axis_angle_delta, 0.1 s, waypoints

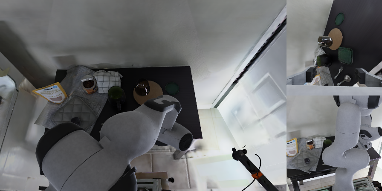R 344 -206 194, 59 39 -71, -59 -39 -71, 78. Camera 1 -162 1105, 46 0 -89, 0 -100 0

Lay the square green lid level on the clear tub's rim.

position: 0.1 -0.1 -0.2; rotation: 0.03 -0.09 -1.00 0.1
